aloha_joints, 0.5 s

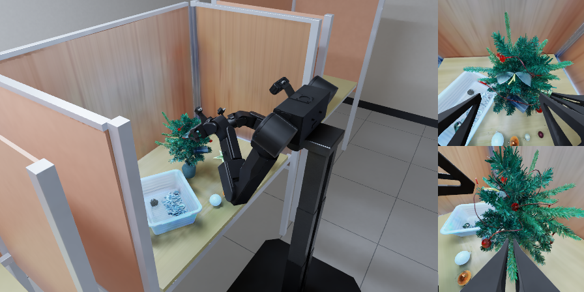R joints -19 18 15 -92 -32 32 39, 492 -84 286, 61 70 -37, 76 -65 0, 8. L joints 22 3 -31 108 -9 29 -77, 482 44 356, 81 -7 -58, -5 -100 5, 99. Camera -400 1078 1197, 49 -67 -56, -81 -59 0
[0.392, 0.050, -0.547, 1.880, -0.155, 0.499, -1.350, 0.99, -0.327, 0.318, 0.268, -1.599, -0.559, 0.561, 0.679, 0.08]

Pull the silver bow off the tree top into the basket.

[0.446, 0.043, -0.531, 1.707, -0.016, 0.486, -1.197, 1.00, -0.326, 0.318, 0.272, -1.596, -0.556, 0.556, 0.693, 0.00]
